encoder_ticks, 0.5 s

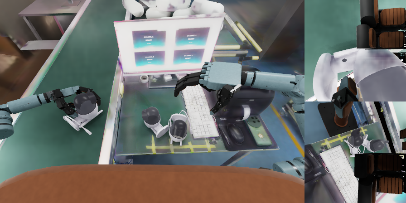R joints 138 -81 71 78 -100 62 -46, 388 -165 280, -17 -1 -99, -71 -69 13, 123, tips -78 -50 122, -114 -187 106, -92 -203 100, -14 -81 60, 5 -91 51. L joints -151 -34 -145 -80 -56 -52 -48, 414 305 181, -60 -38 -70, 76 -53 -37, 82, tips -68 65 112, -94 164 114, -68 172 112, -12 82 61, 8 91 52. Torso joints 108. Base. Camera 62 3 692, 62 2 -79, 1 -100 -1
3616,1121,2857,2941,914,2755,1519,123,-78,-50,122,-114,-187,106,-92,-203,100,-14,-81,60,5,-91,51,335,1661,402,1135,1408,1461,1499,82,-68,65,112,-94,164,114,-68,172,112,-12,82,61,8,91,52,108,0,0,2048

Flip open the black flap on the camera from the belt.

3613,1133,2872,2930,931,2767,1497,123,-77,-50,121,-114,-187,106,-91,-203,100,-14,-81,60,5,-91,52,340,1658,402,1142,1409,1456,1499,36,-68,65,112,-94,165,114,-68,172,112,-12,82,61,8,91,52,108,0,0,2048
